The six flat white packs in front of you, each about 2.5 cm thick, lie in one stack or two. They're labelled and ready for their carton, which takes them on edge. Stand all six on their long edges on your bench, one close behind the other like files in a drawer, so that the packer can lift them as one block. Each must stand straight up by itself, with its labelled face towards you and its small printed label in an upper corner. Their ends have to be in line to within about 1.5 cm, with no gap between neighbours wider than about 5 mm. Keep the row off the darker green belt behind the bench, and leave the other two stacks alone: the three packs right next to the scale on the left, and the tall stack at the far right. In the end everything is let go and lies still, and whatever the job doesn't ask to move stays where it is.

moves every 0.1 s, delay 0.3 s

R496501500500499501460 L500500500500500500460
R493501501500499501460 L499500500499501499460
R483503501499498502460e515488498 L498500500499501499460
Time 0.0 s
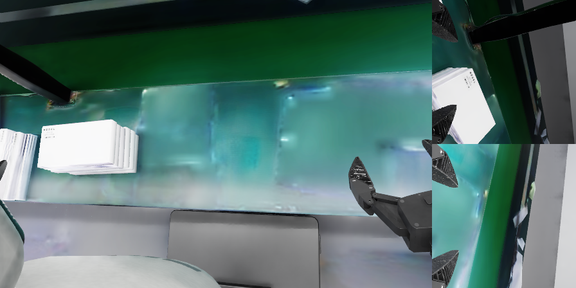C570 R538632283484558580598497522093e524592152 L344636293536559572590499456092e370615181

R474503502499496503460e521485498 L497501501498501499460e484492497
R461505501497493505460 L497502502497503498460e478490498
R454506503497493506460 L495505500496504498460
R443504506499492507470e522503512 L497506502495504496469
R434505506498490509485e526507518 L499507503495504495484
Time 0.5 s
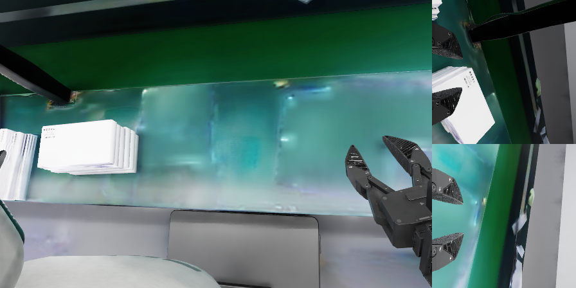C570 R526634285476559577596503528023e530591153 L343636293540560569588495453023e364613182

R427507503497488510500 L500507505495505496500
R425505506498489509500 L500509504494505495500e477492509
R422505506497489510500 L501508504494505495500
R421504507498488511500 L501509503494505495500
R423505508498488510500e502536547 L502509504494505495500
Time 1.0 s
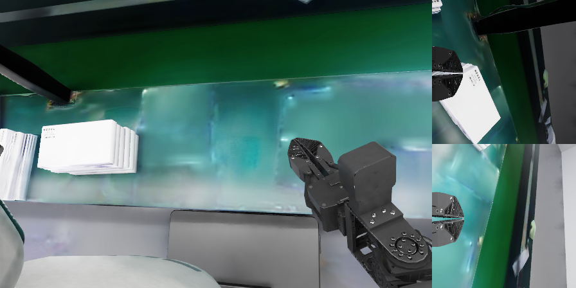C570 R496638288457557570590517541000e538598163 L343639294549563561584485448000e355610186

R424507506497488510500e495535549 L502509504494505495500
R424506506498488510500 L502508504495506495500
R424507506498489510500 L502508504495505495500
R425508506497489510500 L501508503494505496500
R426508506497489510500 L502508503494505496500e481488513
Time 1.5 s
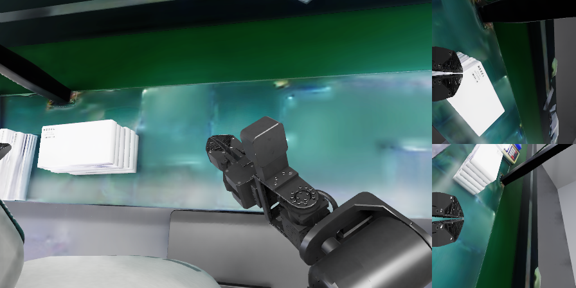C570 R453642293432549555573536558000e535617187 L343644296560564547576471442000e344606193

R433507505498490509500 L502508503495505496500
R439508503498491507500 L500509500495504496500
R449508503498493506500 L501507500496503496500
R456507503498494506500 L501505501496503497500
R466508502498495504500e492503524 L501504501497503498500e488489507
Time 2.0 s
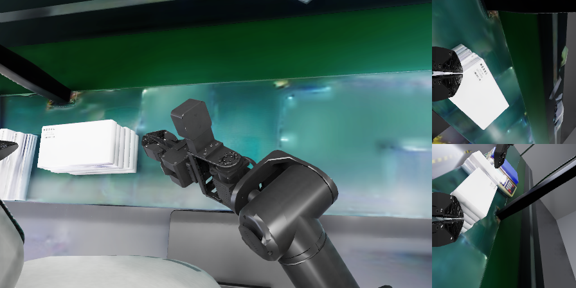C570 R422646296418540542557548566000e525626204 L344648296568564537570461440000e338602199

R473507501499496503500e497501523 L501503501498502499500e489489504
R484508501500497501500 L499504499
R491508499499497501500 L500503499499501499500
R496503500
hold
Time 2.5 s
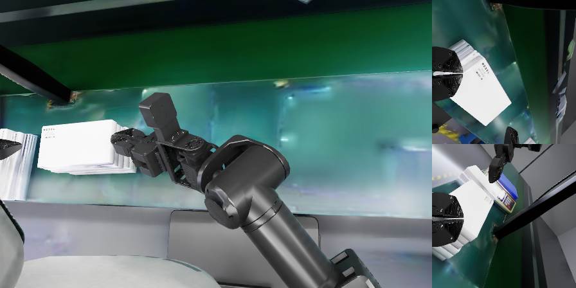C570 R406649298413534534548553570000e519629214 L344650297571563531566456439000e334599202

hold
hold
R497508501 L505508501
R494515502 L509516502
R493524500 L510524501
R492527499e503499507 L510527501
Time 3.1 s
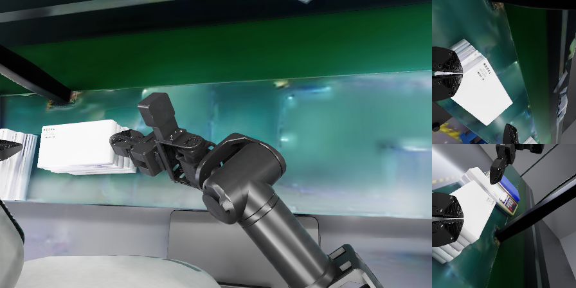C570 R404650299412533533547554570000e518629216 L345651297572563531565456439000e334599203

R492520498e504499509 L510519500
R494512498 L509509500
R493501496 L508502500500501500500
R492498493500498500500 L509501498499502499500
R493491493e506499508 L511495498
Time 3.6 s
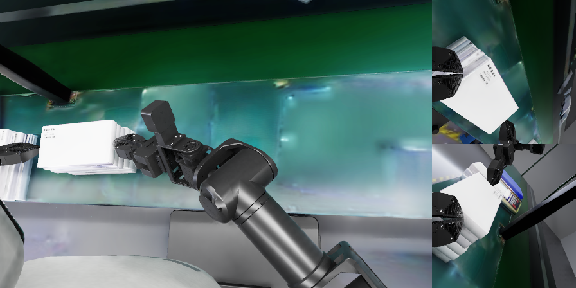C570 R400660299412534533547554570000e518629218 L349660297572563531565455439000e336602203

R494485493500498502500e508498510 L512490499500502497500
R502476496506496500500 L520480503506507500500
R510470500511495498500 L527474507511512503500
R524466509520493494500 L541471515520521506500
R535467513527491490500 L552472520526527509500
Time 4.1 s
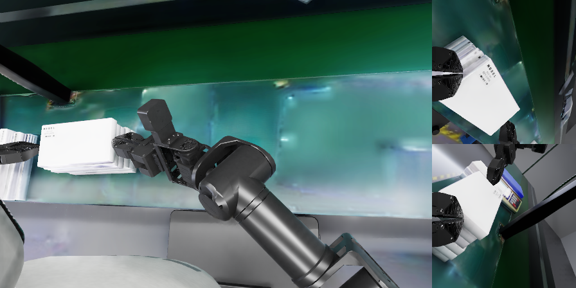C570 R402657299412535533547551572000e524627222 L351657298571564530565458437000e336603203

R545471520532489487500 L562477524530530511500
R550475522533487486500 L568481528532532512500
R553486524534487485500 L571489530533533512500
R553493525534487484500 L571494531533533512500
R552509523532487482500 L570507530532533511500
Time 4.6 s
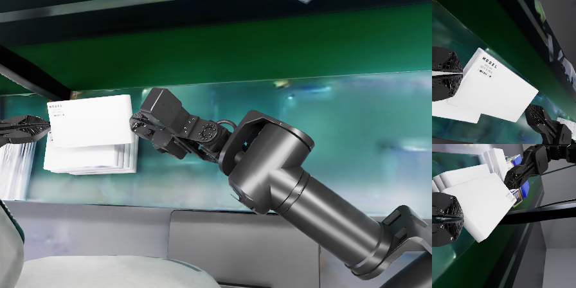C570 R425644310416538538541499591000e543618229 L373645310571564529532508405000e337604207

R550517525533487482500e522479500 L568515531533534511500
R542532523532486482500e508491502 L560529527532533510500
R535540522531486482500 L554537525532532510500
R521543516527488484500 L541541518527528508500
R510541511524489486500 L531537514523525506500
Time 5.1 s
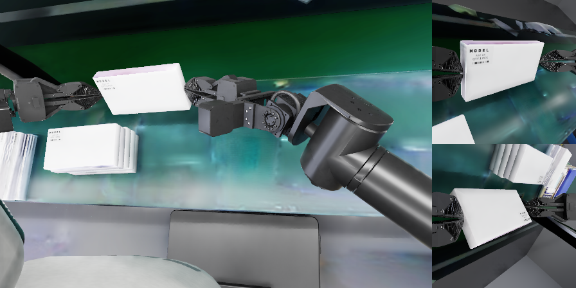C570 R454650325421542544507434575000e560604233 L403651328572564528470565430000e340608227

R498534503517490490500 L520530510518518504500
R494527501512492493500 L516522507513514501500
R491515499507495498500 L513513503507508499500
R490508497501498502500 L512505501501503497500
R489501496 L512500499500501497500
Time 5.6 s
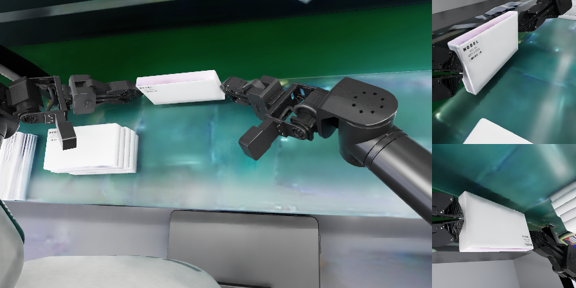C570 R464671332425546548475413542000e557605237 L412673335573564525440577477000e349611247

R489497495 L511497498500502497500
R489494495501498502500 L511495497500502497500
R489494495501498502500 L511496497
R489494495500498502500 L511496497
R489494495500498502500 L511496497501501497500
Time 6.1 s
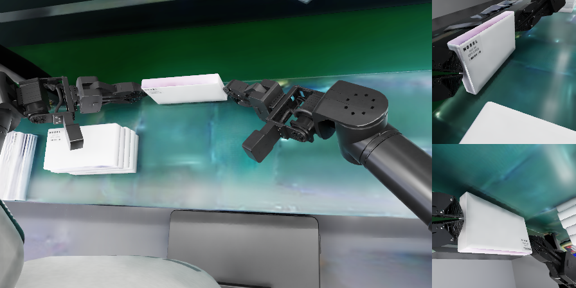C570 R464675333425546549474413541000e555606239 L413675336573564525440577479000e351611250

R489494495500498502500 L511496497501501497500
R488494494500498503500 L511495496500502497500
R488493494500498503500 L510495497500502498500
R488494494500498503500 L510495497
R488494494500498503500 L511495497500502497500
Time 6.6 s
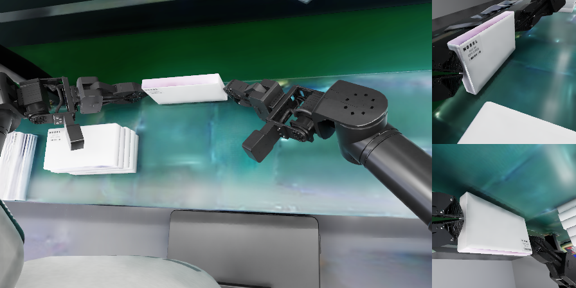C570 R464675333426546549474413542000e555606239 L413675336573564525440577479000e351611250

R488494494500498502500 L511495497500501497500
R489494494500498502500 L511495497500501497500
R488494494500498503500 L511495497501502497500
R488494494501498503500 L511495497501502497500
R488494494500497503500 L511495497500502497500
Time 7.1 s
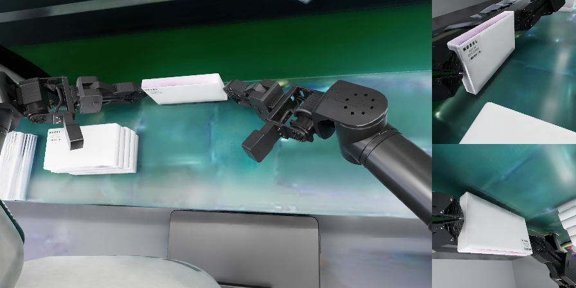C570 R464675333426546549473413542000e555606239 L413675336573564525440577478000e351611250

R488494494500497503500 L511495497500502497500
R489494495500498502500 L511495497500501497500
R489494494 L511495497500501497500
R488494494500498502500 L511495497500502497500
R488494494500498503500 L511495497500502497500
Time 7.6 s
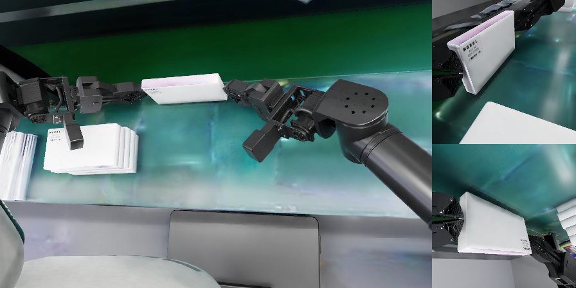C570 R464675333425546548473413541000e555606239 L413675336573564525440577479000e351611250

R489494494500498503500 L511495497501502497500
R489494494500498503500 L511495497501502497500
R489494494500498503500 L511495497500501497500
R488494494500498503500 L511495497500501497500
R488494494500498502500 L511495497500502497500
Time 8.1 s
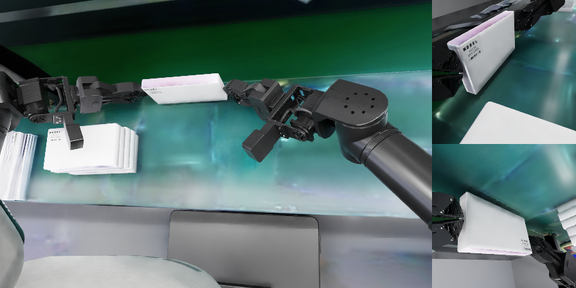C570 R464675333425546548473413541000e555606239 L413675336573564525440577479000e351611250

R489494494500498502500 L511495497500502497500
R489494494500498503500 L511495497501502497500
R489494494500498503500 L511496496501502497500
R489494494500498503500 L511495496500501497500
R489494494500498503500 L511495496
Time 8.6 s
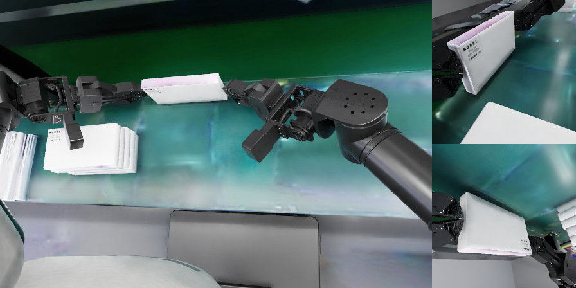C570 R464675333425546548473413541000e555606239 L413675336573564525440577479000e351611250

R489494494500498503500 L511495497500502497500
R488494494500498502500 L511495497500502497500
R489494494 L511495497501502497500
R489494494500498503500 L511495497501502497500
R489494494500498503500 L511495497500501497500
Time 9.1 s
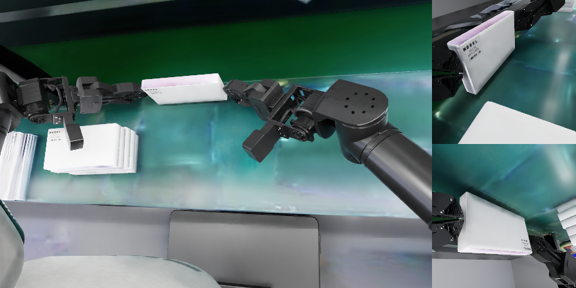C570 R464675333425546548473413542000e555606239 L413675336573564525440577479000e351611250

R488494494500498503500 L511495497
R488494494500498503500 L511495497500502497500
R489494494500498502500 L511495497500502497500
R489494494500498502500 L511495497500502497500
R489494494500498503500 L511496497501501497500
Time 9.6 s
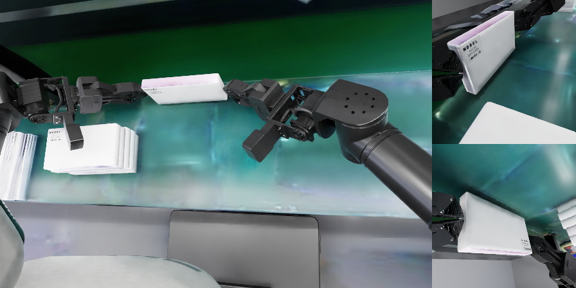C570 R464675333425546548473413542000e555606239 L413675336573564525440577479000e351611250

R489494494500498503500 L511496497501501497500
R489494494500498503500 L511495496500502497500
R488494494500498503500 L511495497500502497500
R489494494500498502500 L511495497500502497500
R489495494500498502500 L511495497500502497500
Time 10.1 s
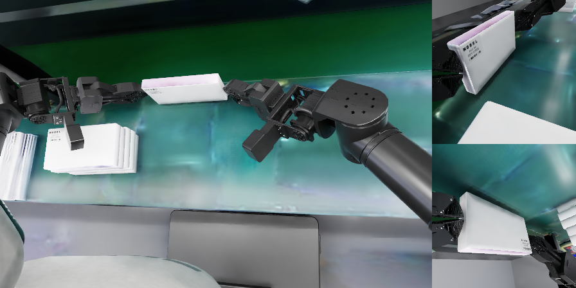C570 R464675333425546548473413542000e555606239 L413675336573563525440577479000e351611250

R489494495500498503500 L511495497500502497500
R489494495501498503500 L511495497500502497500
R489495495 L511495497
R489495494 L511495496
R489495494 L511495496
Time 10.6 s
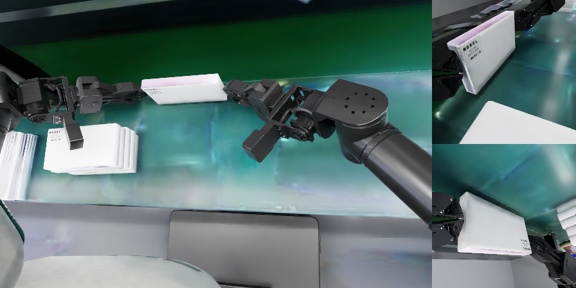C570 R464675333425545548474413541000e555606239 L413675336573564525440577479000e351611250

R489495494 L511495496
R489495494 L511495496
R489495494 L511495496
R489498494 L511498497501502498500
R489501493501499503500 L511500497502502498500
R489504492501499503500 L512503496502502498500
R490506492 L512505495501503498500
R490504493 L512504495500502498500
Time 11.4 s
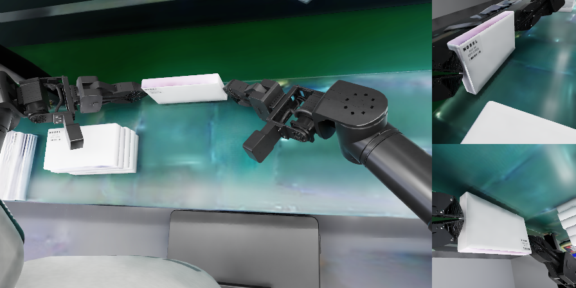C570 R464676333425544549474412540000e555607239 L413676336573564526440577480000e351611250

R489501494500499503500 L512502496
R489500494 L511501496500502497500
R489500494 L511501496500502497500
R492499497500499501500 L507500498500501499500
R496501498500500500500 L504501499
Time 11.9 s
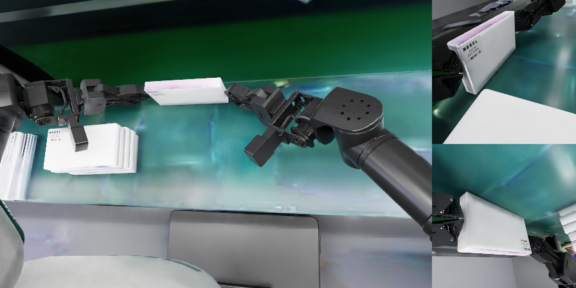C570 R464680332425544550475412540000e554608239 L413679336573564526439577481000e351611250

R500501499 L500501499499500500500
R504501498500500500500 L496502498
R507500499 L493501499
R509500499 L491500500
R506499500 L494499500
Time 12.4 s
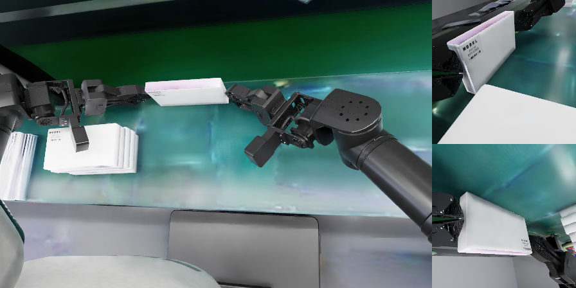C570 R465680332425544550475412540000e554608239 L412680336573564525439577481000e351610251

R503499501 L498500500
hold
hold
hold
hold
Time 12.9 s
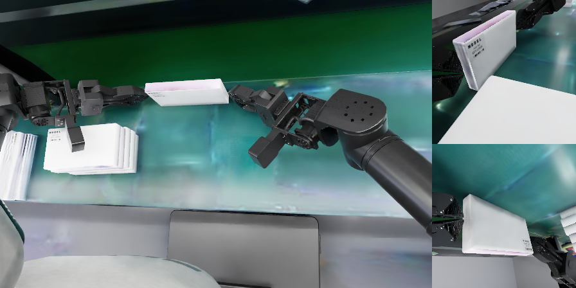C570 R466680332426544550475412540000e555607238 L410679336573564525439577481000e350610251

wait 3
R500500496498500501500 L498497499498498499500
R501500492496501502500 L496493499497496498500
R495498484492502504500 L488487497492492496500
R489495477488503507500 L481481495488488495500
R477491472483505510500 L469477490483483492500
R469489471479506511500 L463476482479480490500
R457484469475506512500 L454480475475478489500
R452482471473507513500 L452480469473477488500
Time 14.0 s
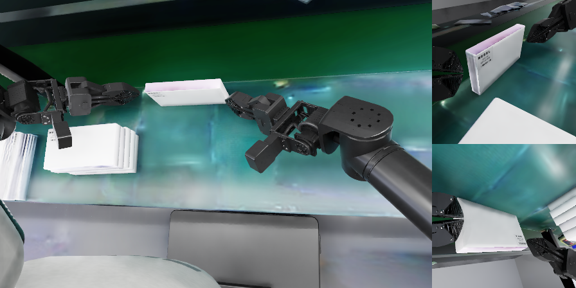C570 R463678324424545547488419557000e555608234 L404670334574562526452576456000e347609244

R448478472473507514500 L450484465472476488500
R448480474473507513500e477521486 L452485463472477488500
R447479476473507512500e470523487 L451489462472477487500
R447478477472508512500 L450489463472477487500
R448478479473508511500 L450493462472478487500
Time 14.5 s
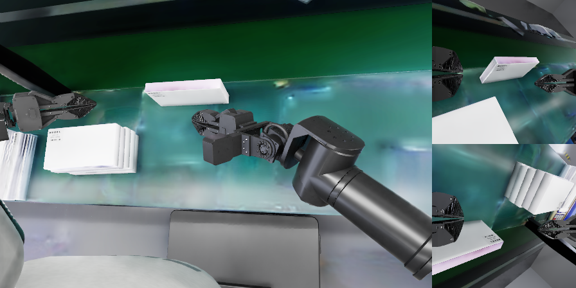C570 R440670311419547536514456589000e549614228 L380659321576558529497547412000e336604223

R447479480473507510500 L452494464473478487500
R453481484476506509500 L457500467476480489500
R458482488480506507500 L462502471479484490500
R468489491484505505500 L471507478483487491500
R472491492487504505500 L477511484487489494500
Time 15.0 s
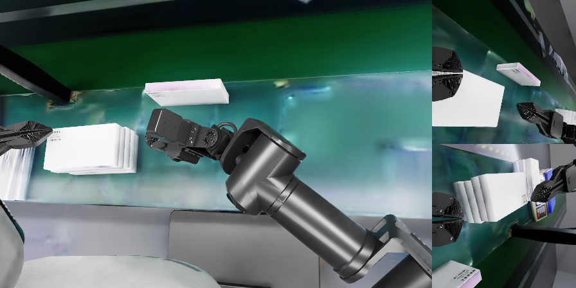C570 R414662301415546524531508595000e532624226 L355655304577556531540496409000e330595206

R484499496491503502500 L488510491491493496500
R490501497494502501500 L495509496494496497500
R496501500 L500504499497498498500
R498500500e502499504
Re504499504
